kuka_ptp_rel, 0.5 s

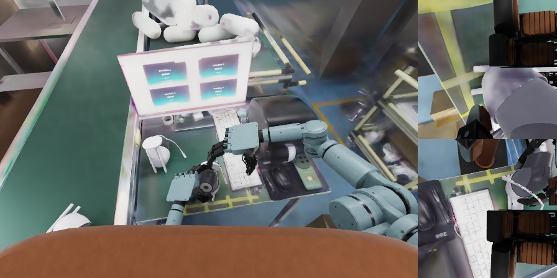R joints 150 -104 79 11 -102 63 -100, 429 -82 160, -18 -24 -95, -49 -82 30, 122, tips -78 -50 122, -114 -187 106, -89 -199 102, -14 -81 62, 6 -92 53. L joints -95 -119 -165 -7 -99 -82 5, 393 17 48, -2 -60 -80, 97 16 -15, 79, tips -68 67 111, -94 164 114, -68 172 112, -12 82 61, 8 92 53. Torso joints 191. Base. Camera 62 3 776, 62 2 -79, 1 -100 -1

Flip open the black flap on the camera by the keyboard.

R: PTP_REL {A1 -0.48, A2 0.05, A3 0.28, A4 -0.17, A5 0.14, A6 -0.45, A7 -0.83}
R: GRIP(123.3)
L: GRIP(34.2)
